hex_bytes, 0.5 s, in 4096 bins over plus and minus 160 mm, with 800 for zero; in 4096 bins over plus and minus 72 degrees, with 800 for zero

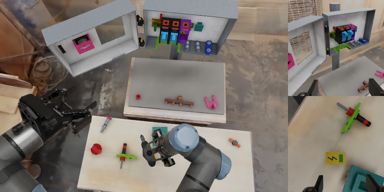R 31 871 84, -21 98 -2, -38 -6 92, 70. L -191 555 211, 56 41 72, 79 0 -61, 80. Camera 1769, -3 94 35, 100 3 0

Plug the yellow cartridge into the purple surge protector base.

7F98017F07F48057F6356800800800800800800154
